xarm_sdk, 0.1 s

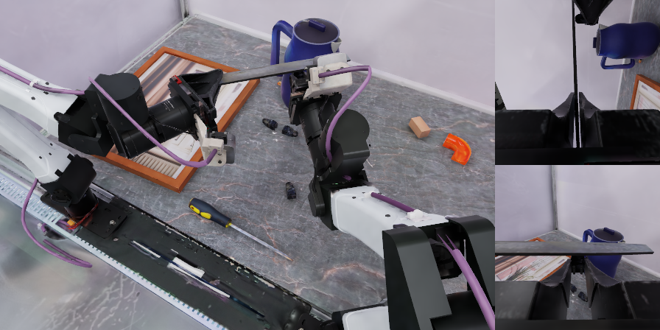R 312 -37 282, 71 64 28, 65 -76 6, 19. L 218 72 301, 91 -42 1, 1 0 -100, 5. Camera -205 -227 716, 54 31 -78, 50 -87 0
right.set_servo_cartesian([312.5, -37.4, 281.7, 12.9, -73.3, -151.5])
right.set_gripper_position(191)
left.set_servo_cartesian([217.9, 71.5, 301.0, -89.7, 0.4, -114.9])
left.set_gripper_position(54)

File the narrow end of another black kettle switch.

right.set_servo_cartesian([285.7, -10.2, 282.7, 16.1, -72.5, -150.5])
right.set_gripper_position(0)
left.set_servo_cartesian([220.0, 73.8, 302.1, -89.5, 0.3, -114.1])
left.set_gripper_position(0)
